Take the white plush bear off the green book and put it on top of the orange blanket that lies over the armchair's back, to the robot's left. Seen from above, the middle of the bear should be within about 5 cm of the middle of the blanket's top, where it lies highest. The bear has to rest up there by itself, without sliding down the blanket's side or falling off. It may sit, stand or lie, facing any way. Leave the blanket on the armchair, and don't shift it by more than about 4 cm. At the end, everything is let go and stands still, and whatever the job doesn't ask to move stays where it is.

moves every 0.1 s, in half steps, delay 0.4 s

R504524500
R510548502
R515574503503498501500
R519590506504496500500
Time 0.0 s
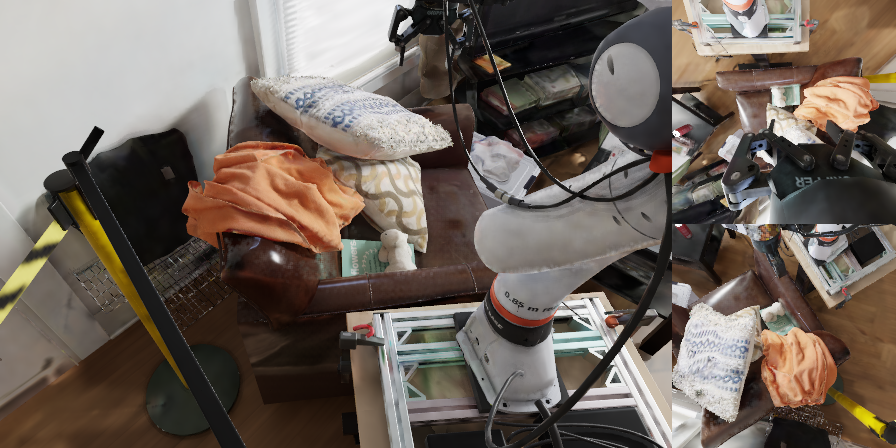C548 R540611451493599492400493500089e580548341

R521586505505494502500
R522588504507494501500
R522588504507494501500
R524592503507494501500
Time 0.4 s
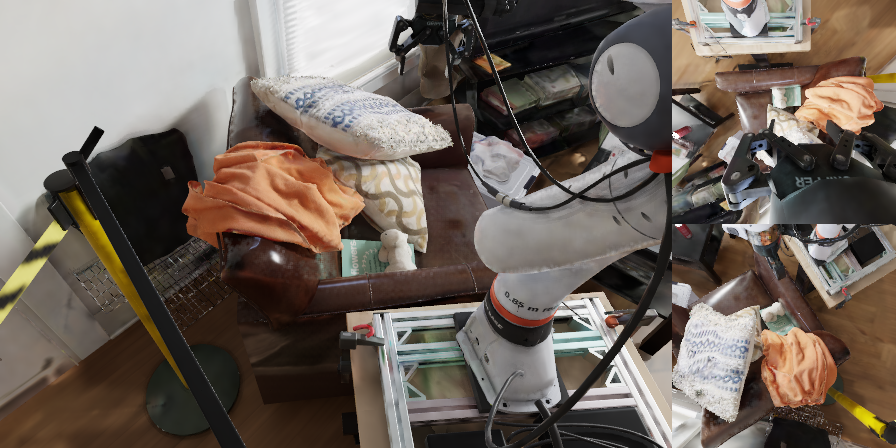C548 R541618451493599492400493500089e580548341

R519568502507494501500
R520570503507494501500
R521574505507492501500
R522586507507492501500
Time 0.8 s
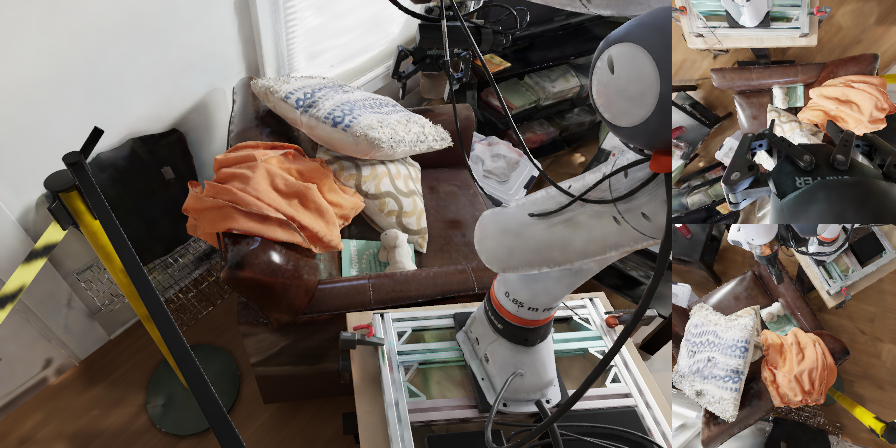C548 R543631452493600493400493498089e580548341

R519568506505494502500
R519572506505494502500
R518576509507492501500
R518586509508492503500
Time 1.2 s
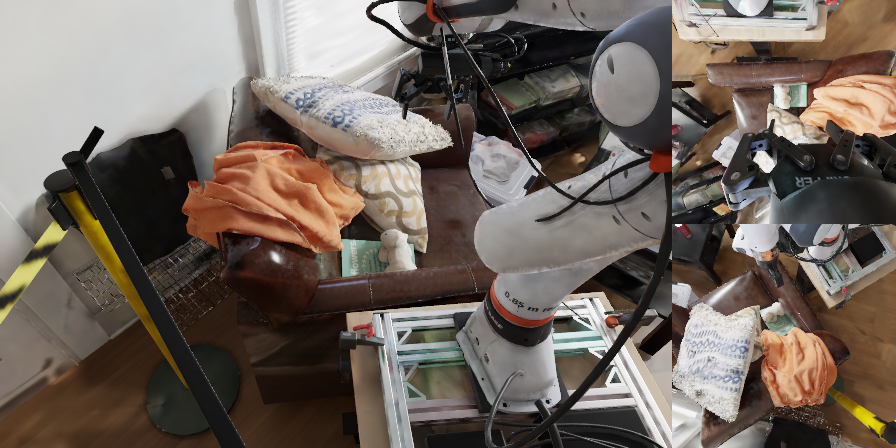C548 R546643452494600495400493496089e580548341

R514570506505494502500
R514574506505494502500
R513576509506492504500
R513586509508492503500
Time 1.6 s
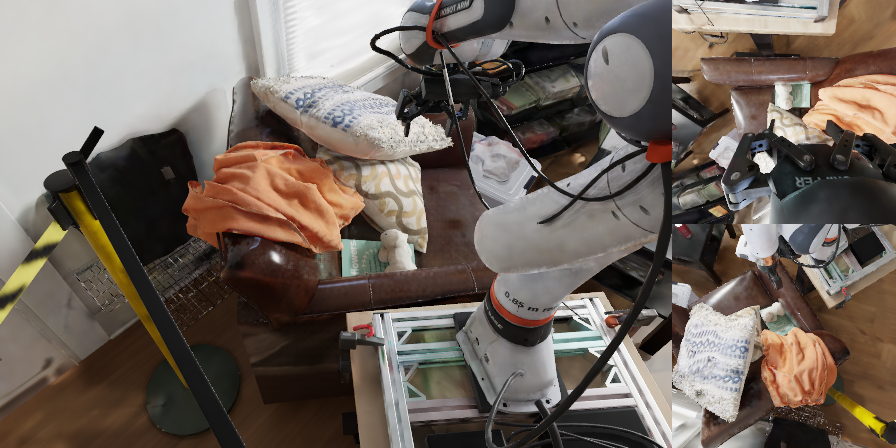C548 R548654452494600497400493494089e580547344

R512570505505494502500
R510574506504494503500
R509578509506494504500
R510588511506492504500
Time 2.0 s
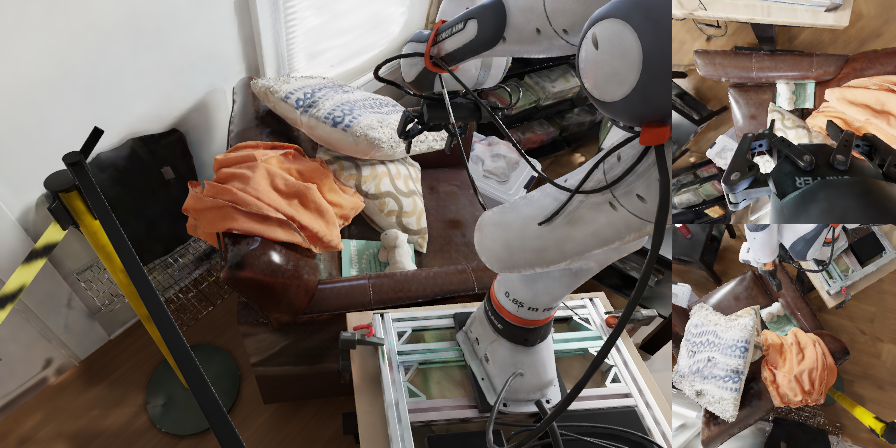C548 R550666452494600499401494491089e579546348

R507572505504494504500
R505576506504494504500
R505580509504494504500
R505590509506494504500
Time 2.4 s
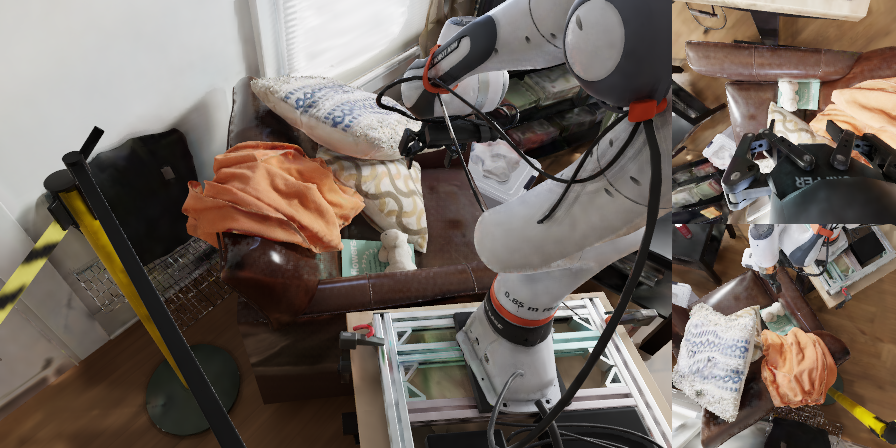C548 R552677453494600501401494488089e578545356

R504572507504494503500
R505578506504494503500
R505582511504496503500
R506592512506496504500
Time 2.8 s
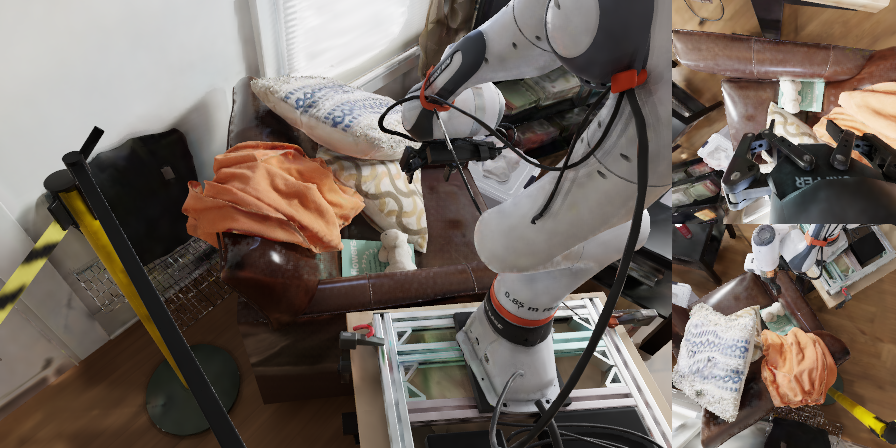C548 R554688453493600503401494485089e577545366

R506576508504496503500
R505582509
R502584513504494500500
R499592521505494502500
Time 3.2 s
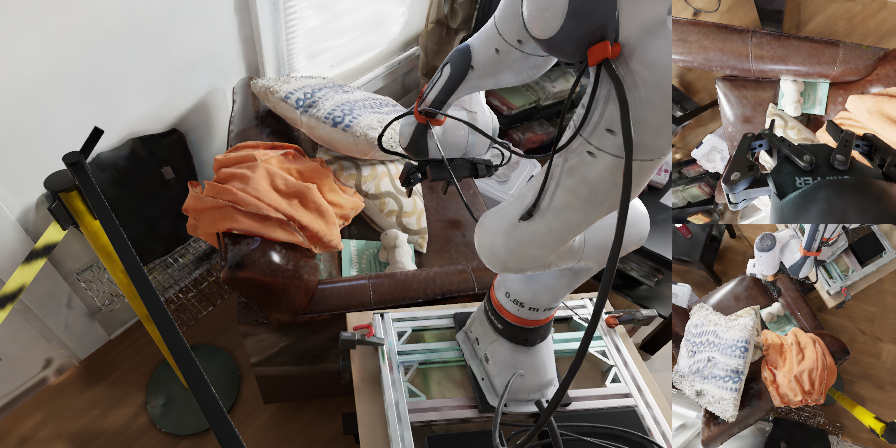C548 R555699453492600505402493483089e574547378

R501576520
R502584521501498506500
R501588524500498509500
R499598525500498513500
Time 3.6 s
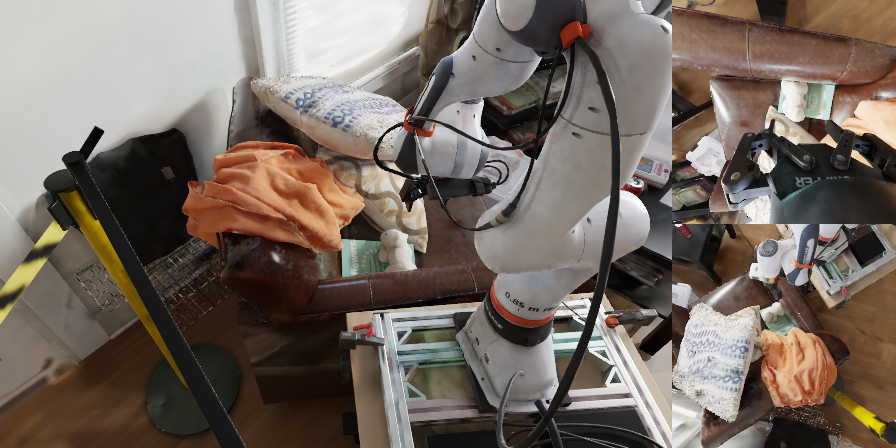C548 R556711452492599506402493481089e572552391

R500580522501500511500
R496586522499500516500
R488584522500498518500
R485580523501496520500
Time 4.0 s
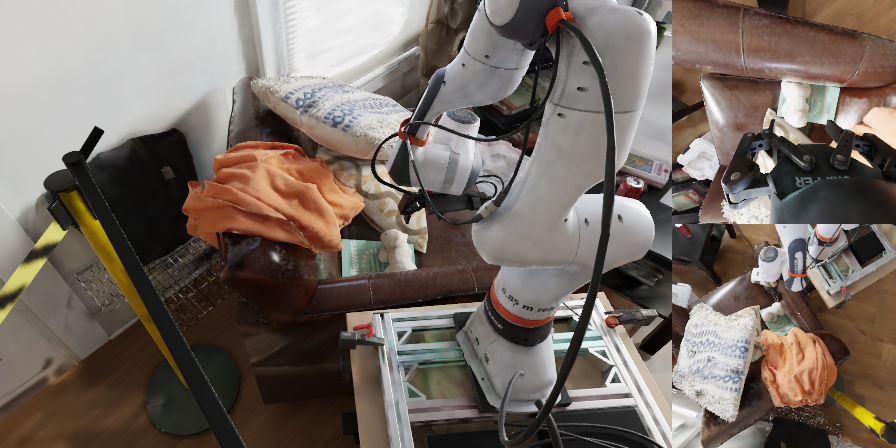C548 R556722452490599506403491480089e574559406

R489576523501498520500
R491558522501498515500
R490548521502498513500
R488538520503498510500
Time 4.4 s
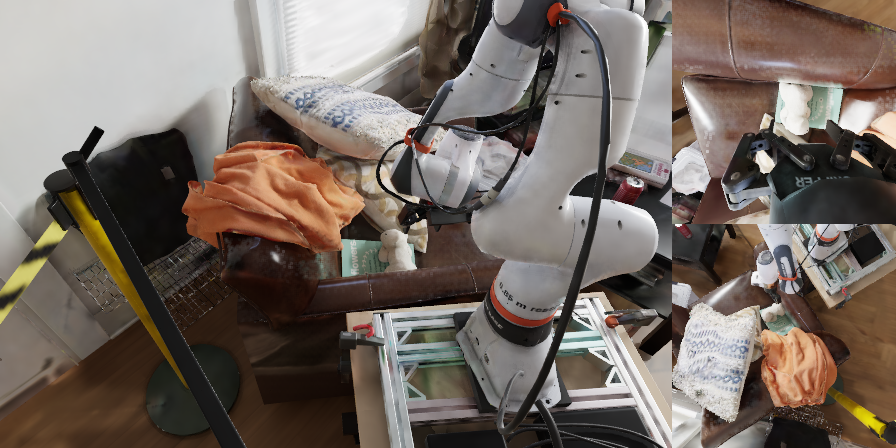C548 R556734453484599504403485480089e584570419

R486530521504498507500
R488526520505498506500
R491524518505496506500
R495522516505496506500
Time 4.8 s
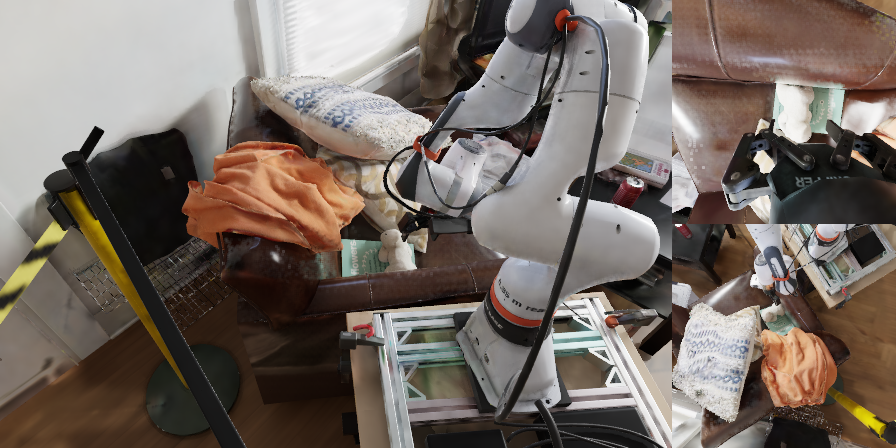C548 R555742453477597502404478480089e593580427

R497522515503498505500
R497520515503498505500
R497514517504498504500
R499510516504498504500
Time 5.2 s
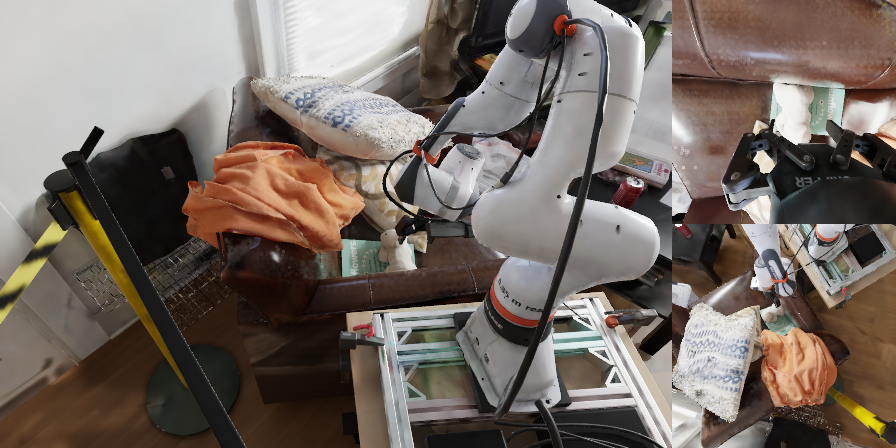C548 R553746454475597502405476480089e595585430

R501506515
R503502514
R502500513
R502498513
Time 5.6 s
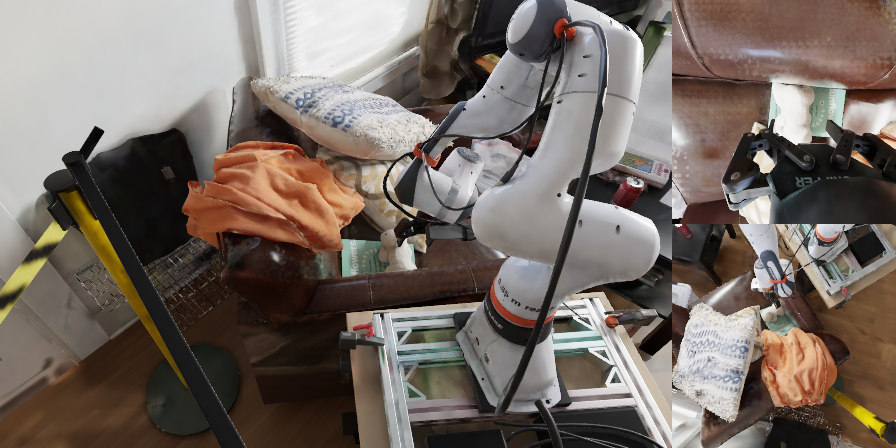C548 R552749454473596501405474480089e597588431

R501500511
R501500506
hold
hold
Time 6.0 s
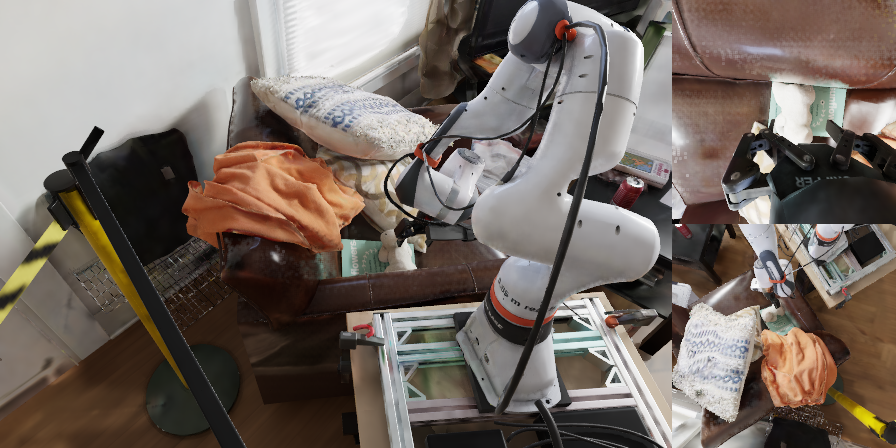C548 R553749455473596502406474480089e598589432

hold
hold
hold
hold
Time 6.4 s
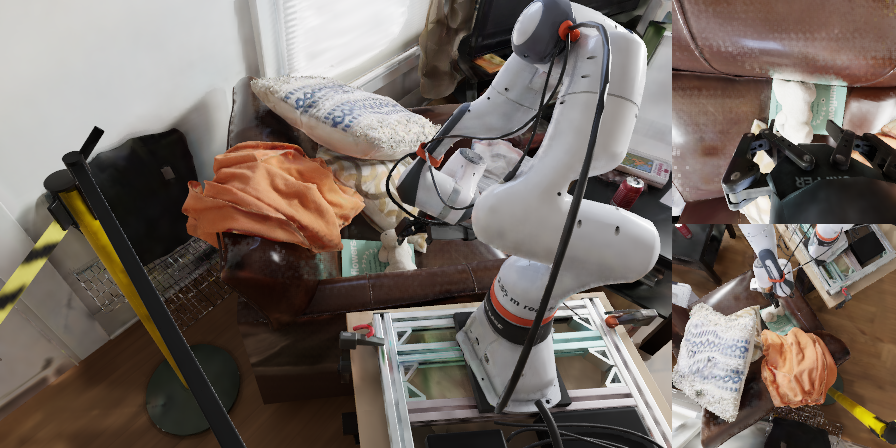C548 R553749456472596503406473479089e600590432

hold
R491528500
R482556500
R474582502499502498500
R472600503
R475602504
R480592505
R488566508
R493552508
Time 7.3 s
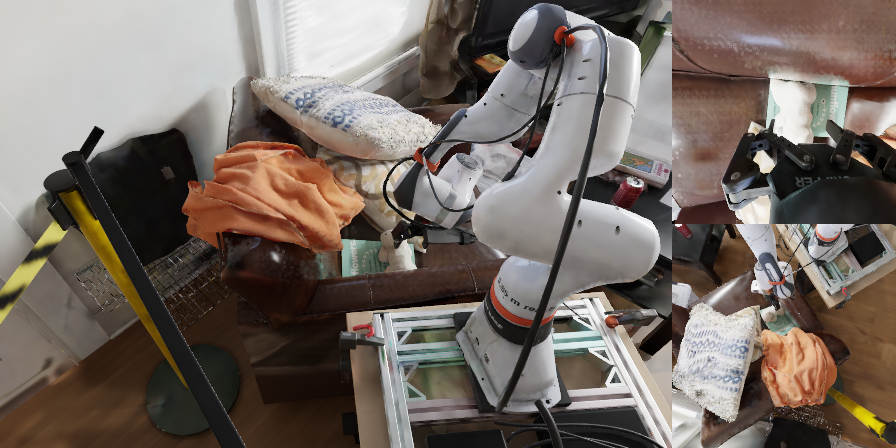C548 R550754456471596503406472479089e599595434

R496544509
R497538508
R498536505
R499532503
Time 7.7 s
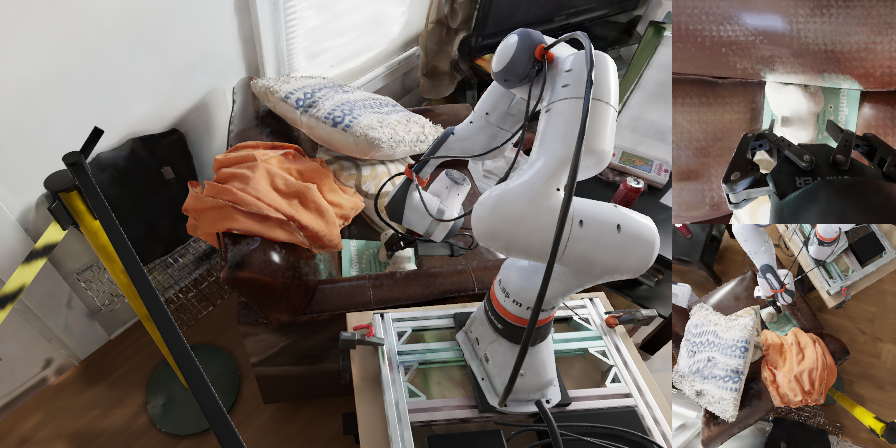C548 R547766455471596503406472480089e597607439

R499526503
R501524502
R501524502
R501526502
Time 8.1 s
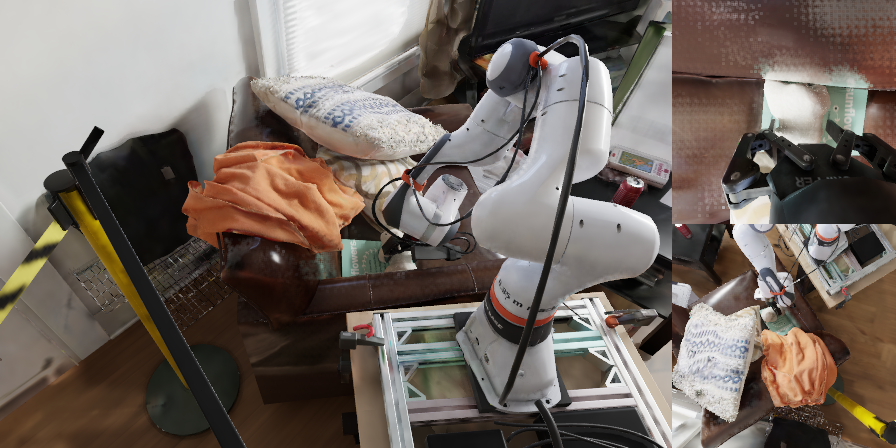C548 R546770456471596503406472480089e596612440

R501524502
R501518502
R503514501
R504508500
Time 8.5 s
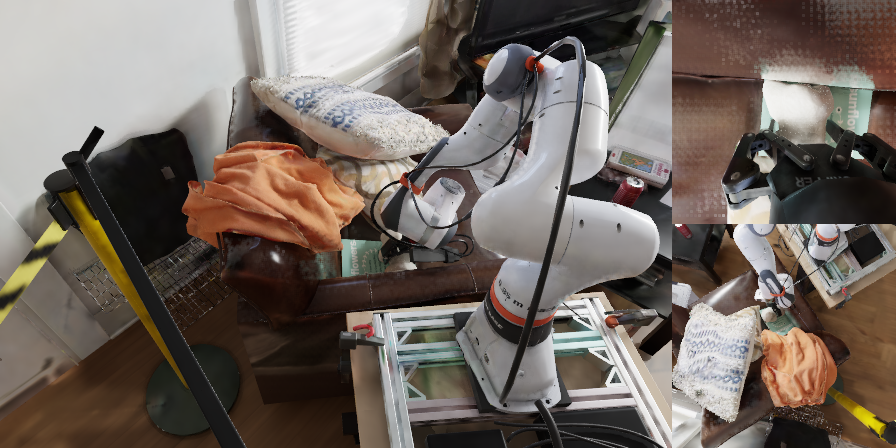C548 R545773457471596503406472480089e596615441

R505506502
R507506501
R504506500
hold
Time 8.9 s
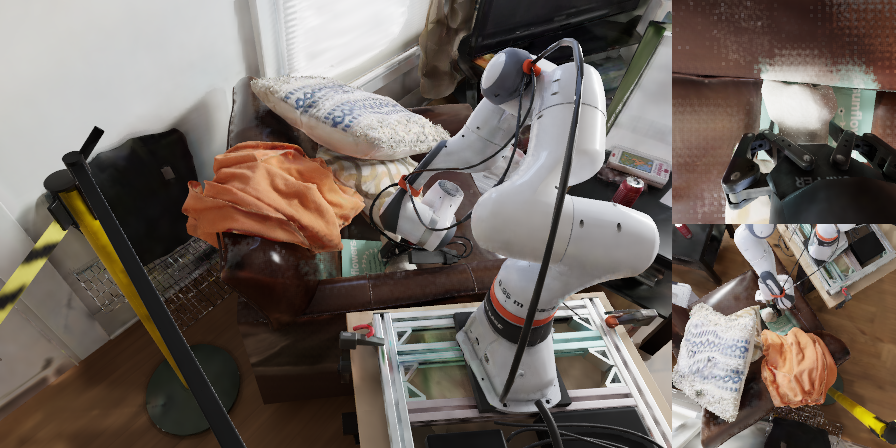C548 R544775457471596503406472480089e595617441

hold
hold
hold
hold
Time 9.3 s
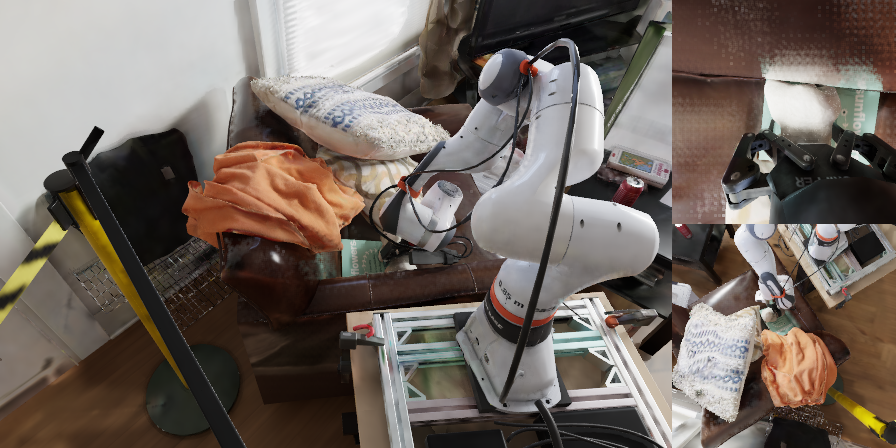C548 R545776457472596503406473479089e594617441

hold
hold
hold
R500498500500500500460
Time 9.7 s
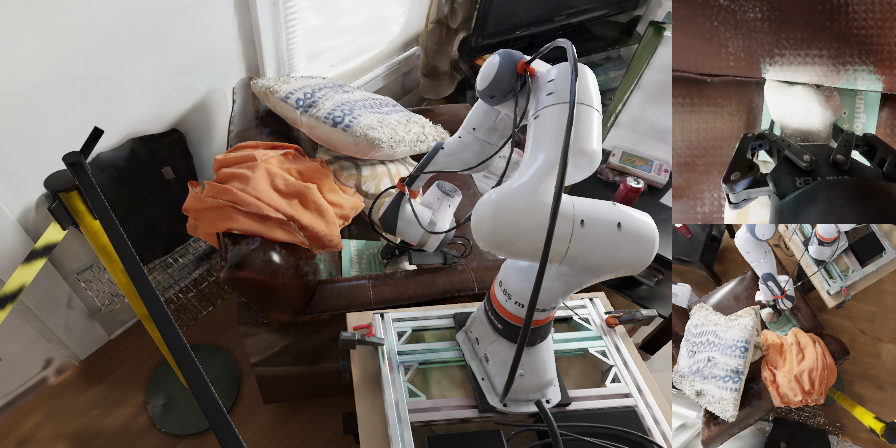C548 R545776457473596503406474479089e593617441

R500498500500500500460
R500498500500500500460
R502498499500500500460
R500498500502500499460
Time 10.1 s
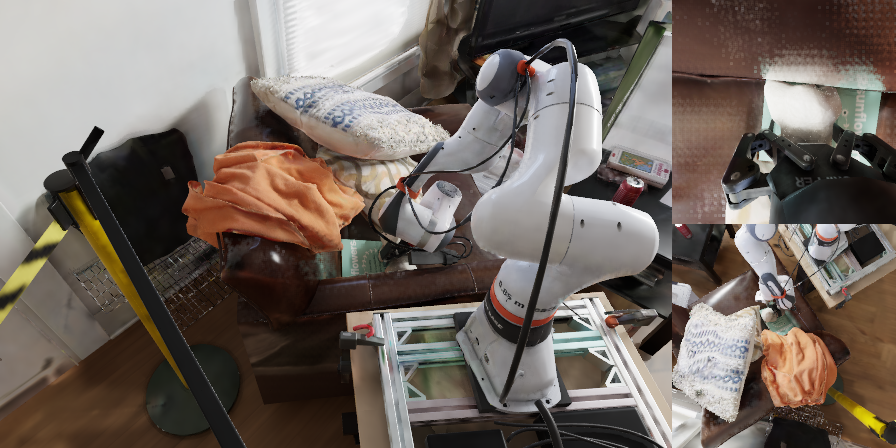C548 R545776457473596503406474480088e593617441

R500498500500500500460
R500498500500500500460
hold
hold
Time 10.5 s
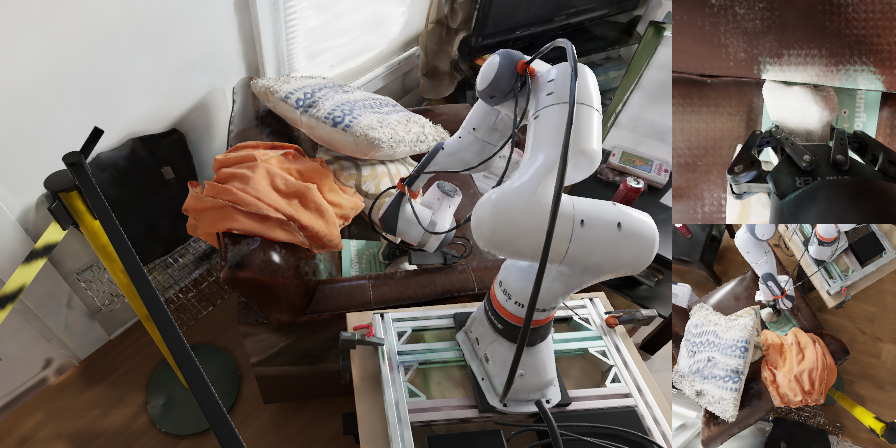C548 R545776457473596503406474480073e593617441

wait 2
R500484500
R500470500
R500440500
R499412498
R497374495
R499346489
R501328484494502496490
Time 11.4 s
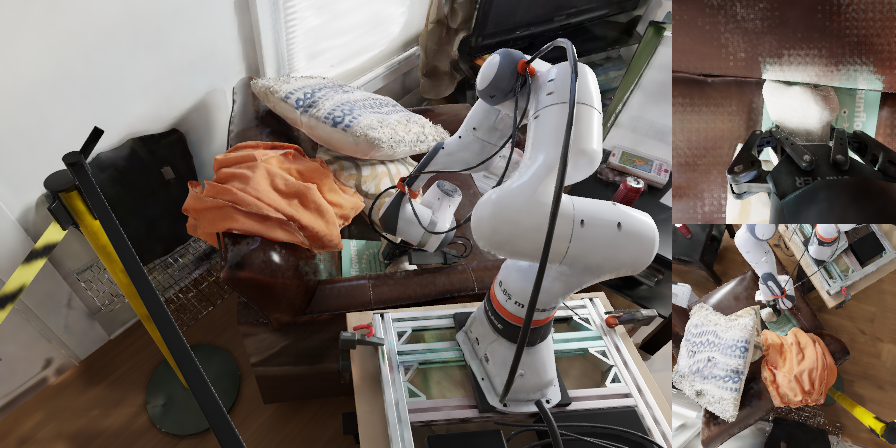C548 R545775457473596503406474480073e593615441

R503322479491502496490
R501320475488502495490
R495320473486500494490
R490322471485502492490
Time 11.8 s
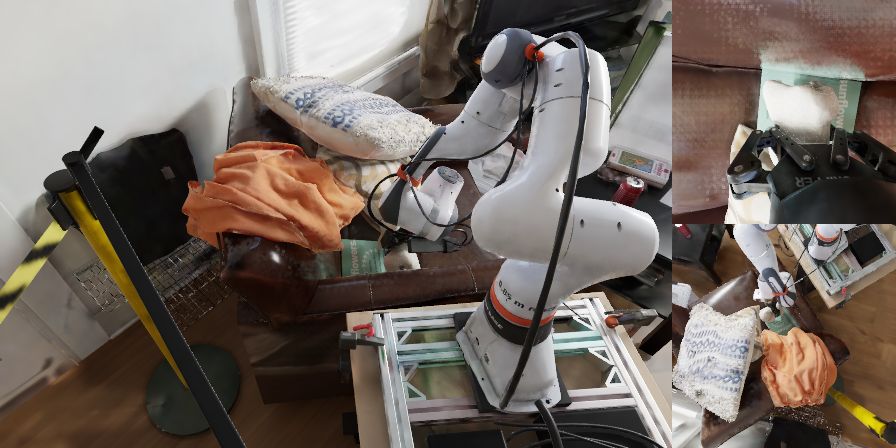C548 R544764460473596506406474479073e592606439

R483324475486502489490
R472328476487502488490
R461330477488502490490
R453336479488504490490
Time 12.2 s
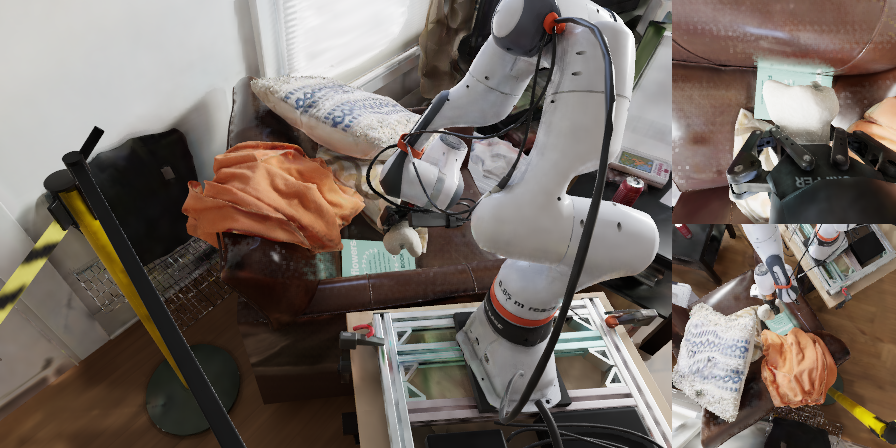C548 R541739460473596503405474480073e587579427

R448342482488504490490
R440350483488504490490
R431358488486502489490
R419368494486502489490
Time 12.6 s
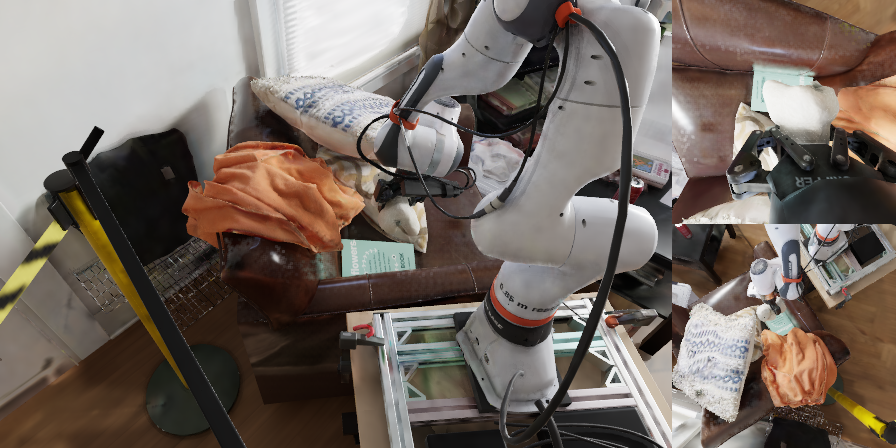C548 R536719460476597499405477481073e578561409

R408376500487502491490
R396388503487502491490
R386398502485502492490
R391418501486502494490
